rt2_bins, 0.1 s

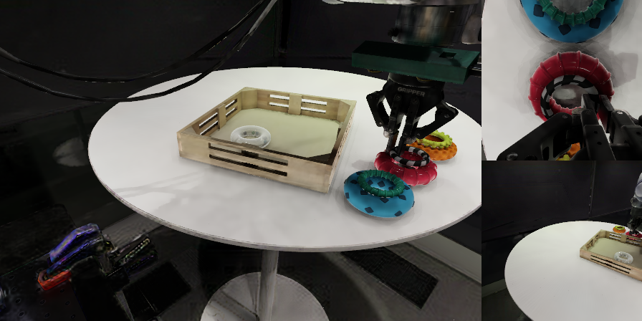R 656 -164 42, 0 0 -100, -1 100 0, 11. Camera 166 -313 288, 56 64 -52, 74 -67 -2

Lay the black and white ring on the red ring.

0 128 128 128 128 128 128 254
